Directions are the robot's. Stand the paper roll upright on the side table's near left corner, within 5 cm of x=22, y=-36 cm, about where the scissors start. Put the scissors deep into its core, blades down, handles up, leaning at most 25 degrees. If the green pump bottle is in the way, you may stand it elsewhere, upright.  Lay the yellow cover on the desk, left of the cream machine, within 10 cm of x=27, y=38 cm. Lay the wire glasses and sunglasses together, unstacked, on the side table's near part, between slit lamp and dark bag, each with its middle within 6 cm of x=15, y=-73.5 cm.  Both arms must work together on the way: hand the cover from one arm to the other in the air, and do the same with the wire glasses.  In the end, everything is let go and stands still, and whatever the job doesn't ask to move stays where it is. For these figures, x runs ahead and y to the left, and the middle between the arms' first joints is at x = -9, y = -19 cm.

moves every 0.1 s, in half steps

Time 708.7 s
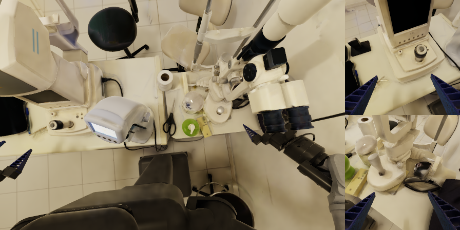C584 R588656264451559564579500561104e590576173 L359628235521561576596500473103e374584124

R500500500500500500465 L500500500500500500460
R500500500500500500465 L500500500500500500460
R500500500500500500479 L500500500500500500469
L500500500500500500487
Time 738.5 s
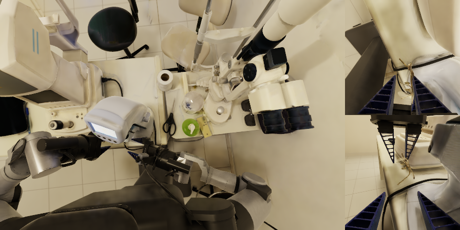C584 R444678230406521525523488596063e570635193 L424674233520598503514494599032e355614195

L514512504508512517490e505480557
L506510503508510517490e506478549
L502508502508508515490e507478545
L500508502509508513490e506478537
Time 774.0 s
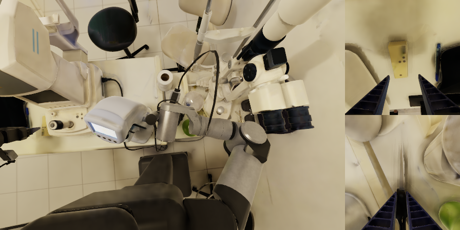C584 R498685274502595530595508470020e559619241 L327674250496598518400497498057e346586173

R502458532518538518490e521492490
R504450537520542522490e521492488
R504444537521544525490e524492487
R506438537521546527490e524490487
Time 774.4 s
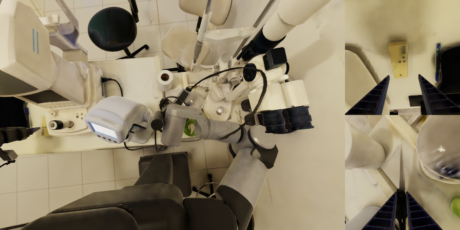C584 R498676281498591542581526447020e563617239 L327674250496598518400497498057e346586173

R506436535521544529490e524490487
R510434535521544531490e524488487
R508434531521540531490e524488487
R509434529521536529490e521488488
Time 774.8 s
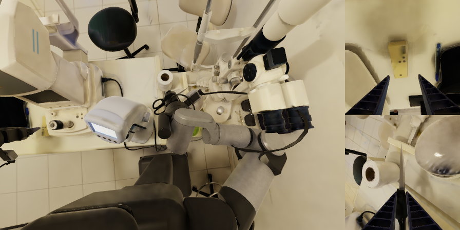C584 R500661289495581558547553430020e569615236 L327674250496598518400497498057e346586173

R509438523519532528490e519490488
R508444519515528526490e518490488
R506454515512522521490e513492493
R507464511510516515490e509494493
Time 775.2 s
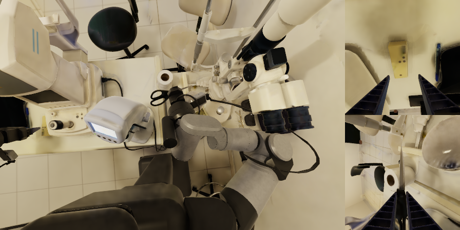C584 R501651292493574567523566429020e572613234 L327674250496598518400497498057e346586173

R505478507507510509490e507496495
R504492502e502498498
R504496502
hold
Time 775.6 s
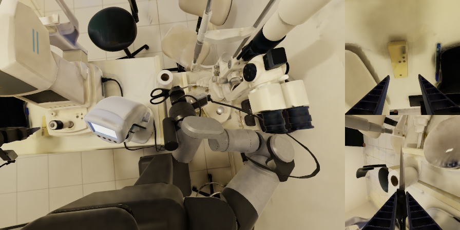C584 R502649293493573568519568429020e572613233 L327674250496598518400497498057e346586173

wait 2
R493498505502502504490e498504500
R477496511502508518490e491518495
R455496521504516535490e481540488
R442492530506524549490e472556481
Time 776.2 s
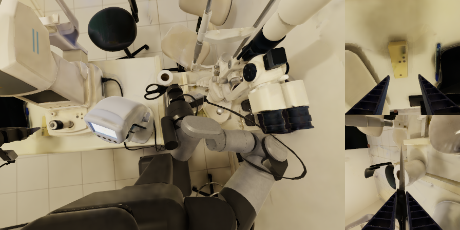C584 R497648295488570571505572430020e570616233 L327674250496598518400497498057e346586173

R434488535505528561490e465568472
R439484541506534569490e456576461
R452480547505540575490e447580450
R467480544503544577490e440578443
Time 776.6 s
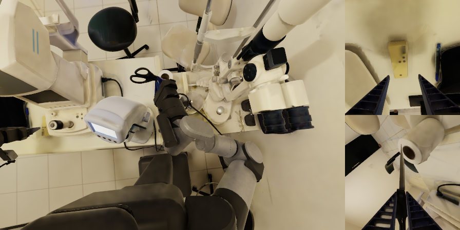C584 R483643304474555579453564440020e561632225 L327674250496598518400497498057e346586173

R487480545503546575490e435572436
R504484539504544571490e432564430
R520492535505542565490e432554428
R531500528504540557490e436542430
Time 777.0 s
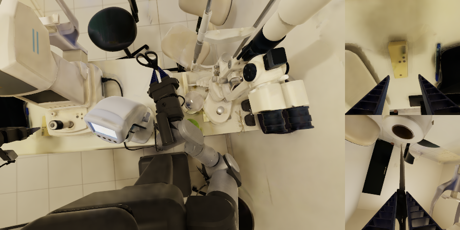C584 R483638313477537590410528465019e547646211 L327674250496598518400497498057e346586173

R534506518503534547490e441530439
R533508512502528536490e450520448
R527510507501520526490e462512461
R516508504500512516490e478506477
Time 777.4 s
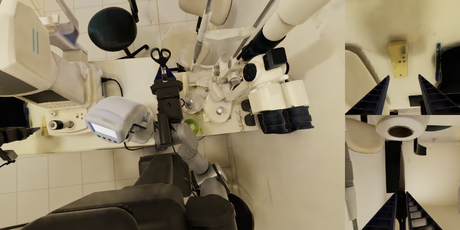C584 R490638316487530595401500486019e536650200 L327674250496598518400497498057e346586173

R508506501499506506490e491502491
hold
hold
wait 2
R502514502e499500494
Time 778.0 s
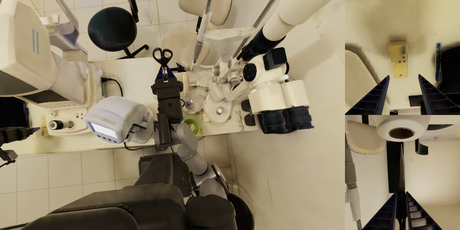C584 R490639316488529595401498488019e535651198 L327674250496598518400497498057e346586173

R503544506e497502477
R507584505498504500490e494502463
R506610497e493502455
R496610485494496497490e493500457
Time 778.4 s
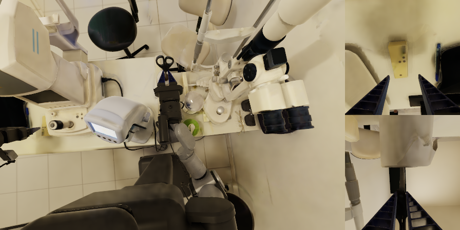C584 R491655316489529595401498489019e534651192 L327674250496598518400497498057e346586173

R494578485494496497490e493500471
R501532494e497500488
R498506498
hold
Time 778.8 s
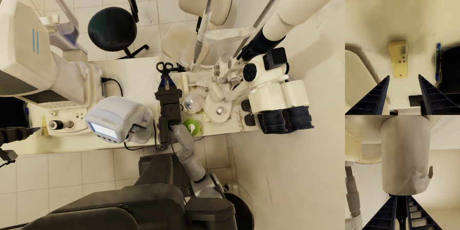C584 R491662315488531594401499488019e534651189 L327674250496598518400497498057e346586173

hold
hold
R498500500500498500540
R498500500500500500540
R500498500500500500540
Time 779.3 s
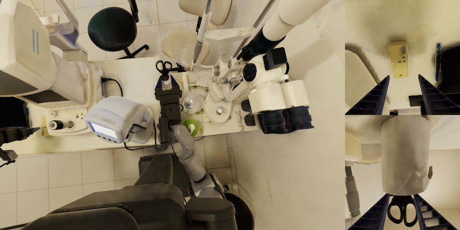C584 R491662315488531594401499488054e534651189 L327674250496598518400497498057e346586173

R500500500500500500540
R502500500500500500540
R500500500500500500527
R500500500500500500510
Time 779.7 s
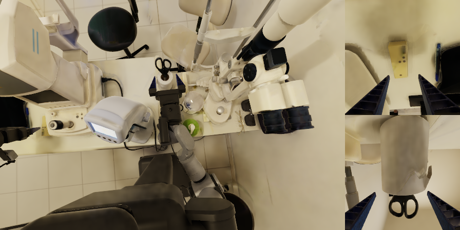C584 R491662315488531594401498488101e534651189 L327674250496598518400497498057e346586173

hold
hold
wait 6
R500500504e503500506
R499502512494500503500e512500521
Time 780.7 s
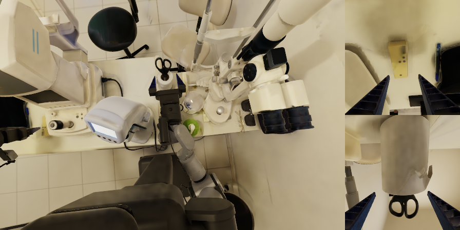C584 R491662315488532594401498488102e535651191 L327674250496598518400497498057e346586173

R498504520487500507500e519498542
R495500526483500506500e525494561
R491498527479498506500e529488576
R485494526475496505500e532480586
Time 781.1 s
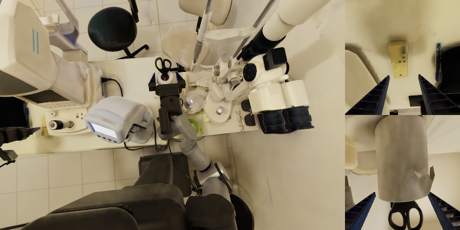C584 R490664320486546588401491489102e540649204 L327674250496598518400497498057e346586173

R487492523474496501500e532472592
R490488515474494497500e530466590
R495486507474494495500e527460584
R500482500477496493500e522458575
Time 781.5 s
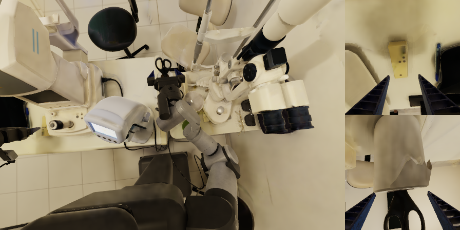C584 R489664322484562577401490488102e545643220 L327674250496598518400497498057e346586173

R502480496479496492500e517460564
R505482494485496492500e513466548
R504488498493498493500e507480527
R500496500e503492510
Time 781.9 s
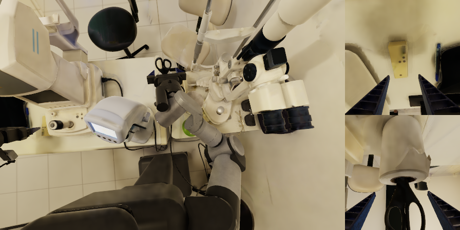C584 R490661321487571569401494487102e548636230 L327674250496598518400497498057e346586173

hold
hold
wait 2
R500510498492500499500e499494508
R498534496476500495500e490480533
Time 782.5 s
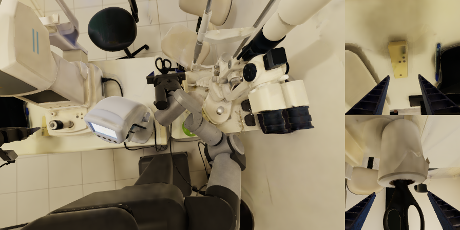C584 R489662320487573567401494486102e548636231 L327674250496598518400497498057e346586173

R499548492459500489500e477462558
R502544484449500486500e467446573
R505524476449500486500e465438573
R507506475457500487500e469442559
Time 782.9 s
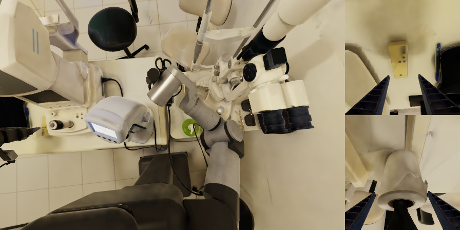C584 R489671315494594533401498487102e542625245 L327674250496598518400497498057e346586173

R506494483473500491500e478460538
R503496494490500497500e490482515
hold
hold
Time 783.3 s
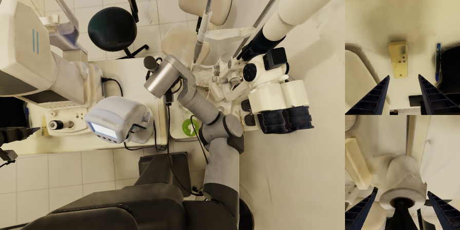C584 R490670313497597526401500488102e540621249 L327674250496598518400497498057e346586173

hold
hold
R500500500500500500460
R500500500500500500460
R500500500500500500460
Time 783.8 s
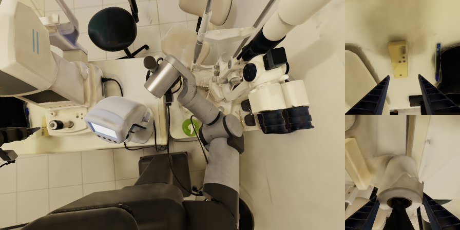C584 R490670313497597526401500487076e540621249 L327674250496598518400497498057e346586173

R500500500500500500460
R500500500500500500460
R500500500500500500460
hold
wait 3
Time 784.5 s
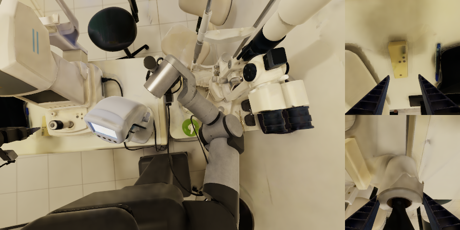C584 R490670313497597526401500487076e540620249 L327674250496598518400497498057e346586173

R500478502502500500490e500492504
R500438502506500501490e505480511
R496422504510500501490e505478513
R495454506508498501490e503488506
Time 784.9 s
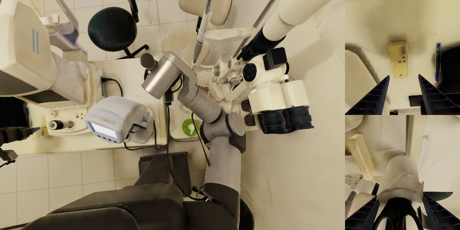C584 R490662313497596529401501488076e540618251 L327674250496598518400497498057e346586173

R498486502
R498496502
R498496502
R498496502
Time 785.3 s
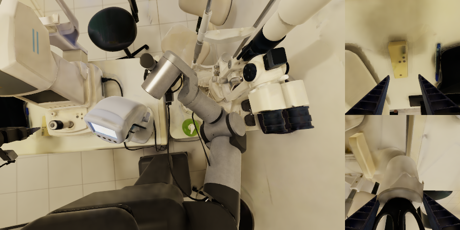C584 R490660313497595530401501487076e541618251 L327674250496598518400497498057e346586173

R498496502
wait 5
R500498496e506502497
R505496489502496504490e521504492
R513494475503494506490e540506483
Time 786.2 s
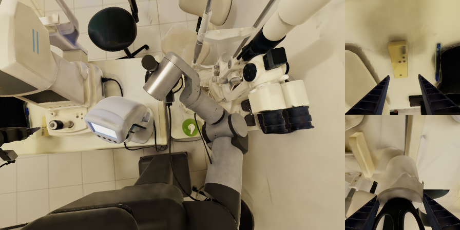C584 R490659313495595530401499486076e542618250 L327674250496598518400497498057e346586173

R517494460505490507490e555506474
R515492443507484507490e566504467
R516492429506482505490e571500462
R516494415504480502490e569496460
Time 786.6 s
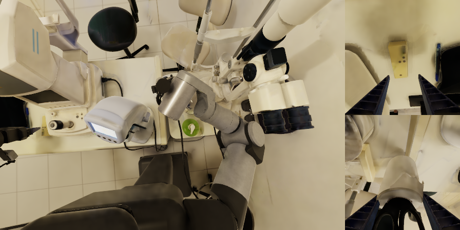C584 R493657299486593533404495473076e557618243 L327674250496598518400497498057e346586173

R515498405502478502490e567492457
R513502401500478500490e561488459
R511504409498480500490e549486463
R507504424496484500490e535488472
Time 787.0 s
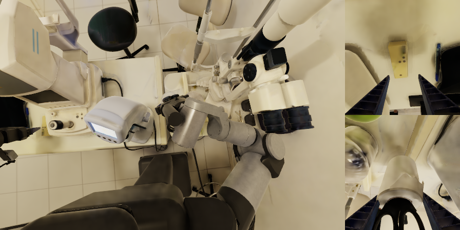C584 R496657280481593530409494459076e568615236 L327674250496598518400497498057e346586173

R507504453498492498490e520492484
R504502482e507498493
R502504496
R502504498
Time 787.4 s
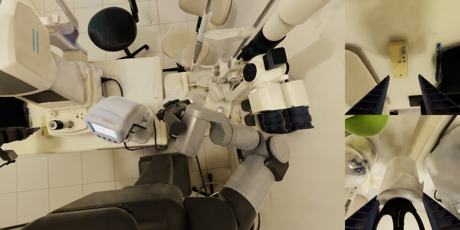C584 R496657276480593530410495456076e570615234 L327674250496598518400497498057e346586173

R502504498
R502504498
R502504498
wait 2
R514510487498502496490e507496495
R538524466495506489490e522486486
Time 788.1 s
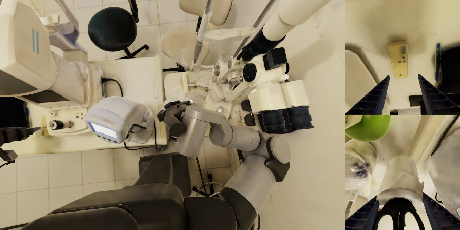C584 R497658275482594529410496457076e571614233 L327674250496598518400497498057e346586173

R545526461495504487490e524482485
R525512479497500492490e511490491
R507502495
hold
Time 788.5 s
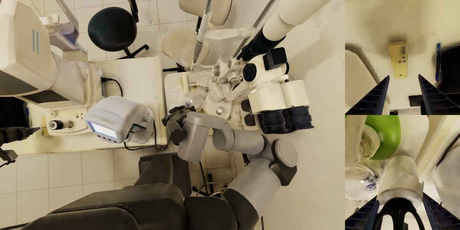C584 R503661270488595527409500459076e574613231 L327674250496598518400497498057e346586173

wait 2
R499518494e499516488
R498554482e498544464
R497564471e497550453
R499536478e499526474
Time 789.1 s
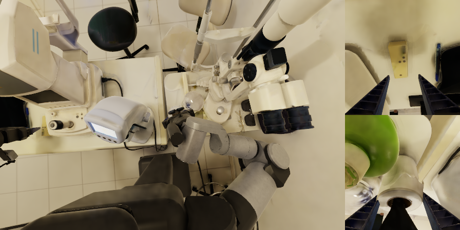C584 R503669268488595528409501459076e573619226 L327674250496598518400497498057e346586173

R499510492
hold
hold
hold
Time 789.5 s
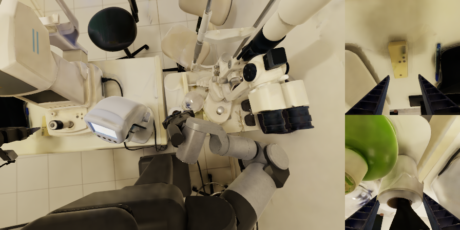C584 R503670267488595527409500459076e573620225 L327674250496598518400497498057e346586173

hold
hold
hold
hold
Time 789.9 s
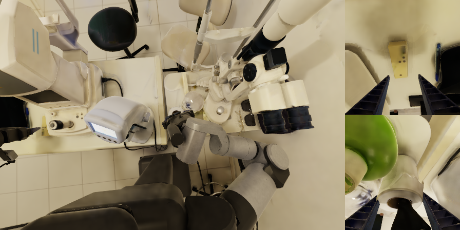C584 R503670267488595528409500459076e574620225 L327674250496598518400497498057e346586173

hold
hold
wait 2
R500500498500500500519
R500500498500500500519
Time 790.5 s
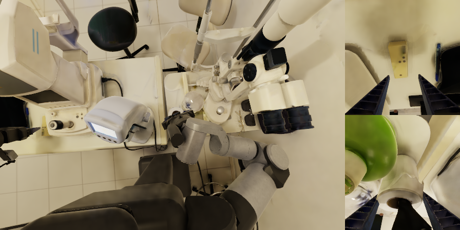C584 R503670267488595527409500459085e574620225 L327674250496598518400497498057e346586173

R500500500500502500515
R500496504
R500496504
R500498504
R500498504
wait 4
R503498494498496498500e502496502
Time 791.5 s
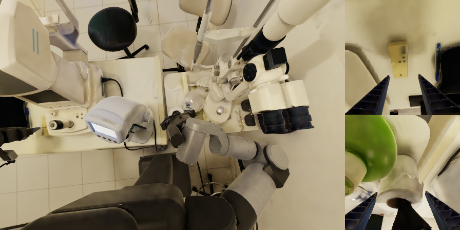C584 R503670267488595527409500460093e573620225 L327674250496598518400497498057e346586173

R508496479493486495500e507486505
R518492462485474490500e513474508
R523486456483470488500e515470510
R522484462485472490500e513472510
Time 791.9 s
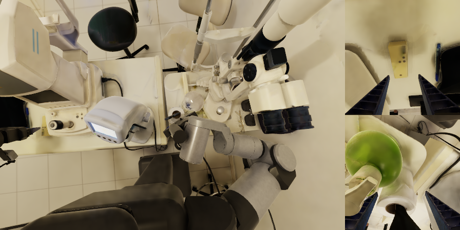C584 R506669258490599514418500443093e576615226 L327674250496598518400497498057e346586173

R515488474491482495500e509480505
R507494491496494498500e504490500
hold
hold
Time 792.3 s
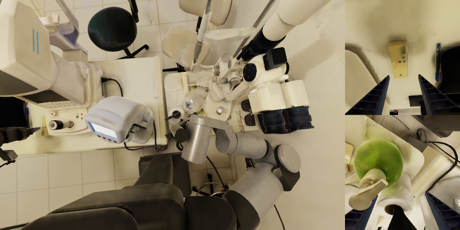C584 R507667256491599511421500439093e577613227 L327674250496598518400497498057e346586173

hold
hold
hold
hold
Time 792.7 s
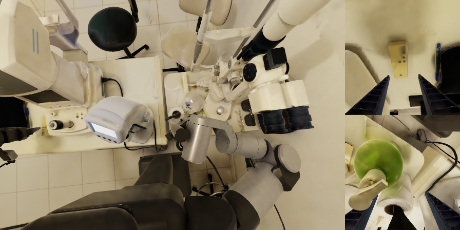C584 R507667256491599511421500439093e577613227 L327674250496598518400497498057e346586173

hold
hold
hold
hold
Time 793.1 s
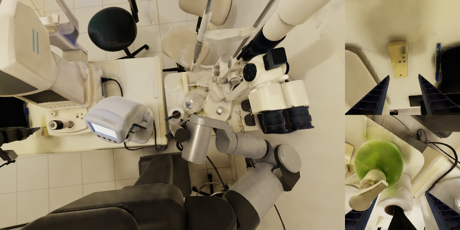C584 R507667256491599511421500439093e577613227 L327674250496598518400497498057e346586173

hold
hold
hold
hold
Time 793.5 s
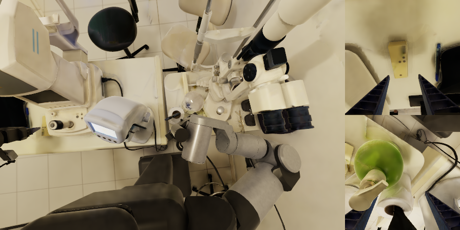C584 R507667256491599511421500439093e577613227 L327674250496598518400497498057e346586173

done
